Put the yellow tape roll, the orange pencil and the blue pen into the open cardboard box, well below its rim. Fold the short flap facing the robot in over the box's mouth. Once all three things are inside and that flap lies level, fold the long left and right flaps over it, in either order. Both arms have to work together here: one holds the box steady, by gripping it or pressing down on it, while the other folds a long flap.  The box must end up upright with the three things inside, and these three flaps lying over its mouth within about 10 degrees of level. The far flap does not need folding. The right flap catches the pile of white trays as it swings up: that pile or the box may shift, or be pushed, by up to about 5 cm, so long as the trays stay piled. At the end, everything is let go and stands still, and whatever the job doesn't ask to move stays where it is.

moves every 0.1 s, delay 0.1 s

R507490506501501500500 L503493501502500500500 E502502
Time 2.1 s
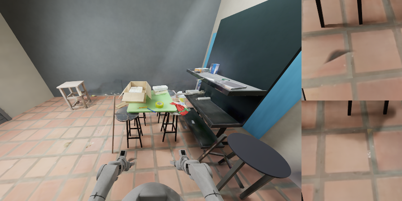C531 R565721346498587549600500503118e557613230 L453722344500588548600501497119e442613228 E500530

R513480511503502500500 L507486501504500500500
R523467519505502499487 L512477502506500500487
R527460522505503499487 L514471501507500500487
R531456524505503499485 L514469502508501499485
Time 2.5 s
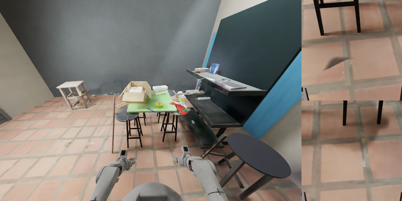C531 R572711352501585553600499500108e558613230 L456715346500584554600501497108e443612224 E500530

R529454527506503500492 L514469501508501499492
R530454527507503499486 L514469501508500500486
R529454527507503499491 L514468501509500500491
R529454526506503500486 L514469501509500500486
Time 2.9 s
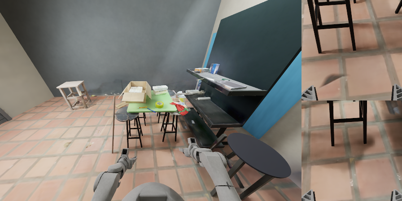C531 R584693362504580560600498495088e562614234 L462702347502577563600500497088e445610215 E500530

R529454527506504500492 L514469500508500500491
R529453528507504499487 L514469501508500500486
R528453528507503499492 L513468502509500500492
R529453527506503499486 L513468501509500499486
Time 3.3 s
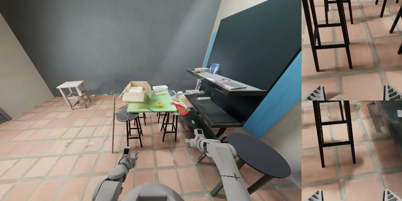C531 R596675372508575566599498490069e565614240 L468689349502569572600501497069e447608208 E500530

R529453527506503499491 L513469501508500499491
R529452528507503500486 L513469502508500500486
R529453528507503500491 L514468502508500500492
R530452528507503499486 L514467502509500500486
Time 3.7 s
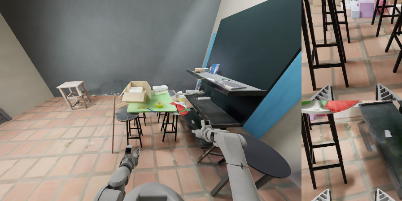C531 R608658383512569572599498485050e570614250 L473676350503560580600500496050e449605202 E500530

R529452528506503499492 L513468502509500500491
R530452528506503499487 L513468502508501500486
R530452528507503499491 L513468502508501500492
R530452527507503499486 L513468502509500500486
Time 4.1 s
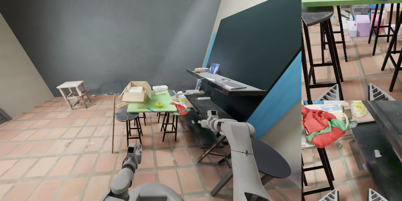C531 R618642392516563576598498481033e574611260 L479665351504551586600500496033e449603198 E500530

R529453527506503500491 L513468502509500500491
R530452527506503500487 L513468502508500500486
R530451527507503499492 L513467502508500500492
R530451527507504499487 L513467502508500500487
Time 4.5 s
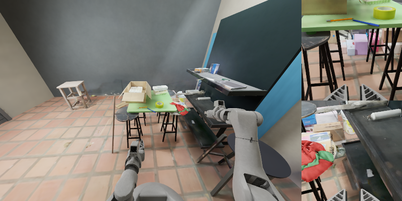C531 R630624402520556580597499477014e580607272 L484652352504541591600500496014e450602196 E500530

R530451528507504499491 L513468502509501500492
R520468517504502499500e513487517 L508481501505501500500
R510486506e509495505 L502495500
R504497500 L500500499
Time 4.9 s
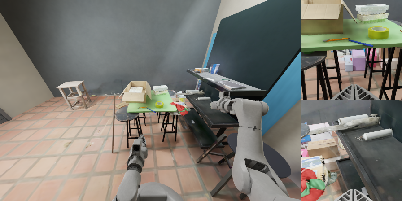C531 R640607412524550583596499473000e584600282 L489640354505531595600500495000e450601195 E500530

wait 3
B505499502
B510499505
B515499507
B519498509
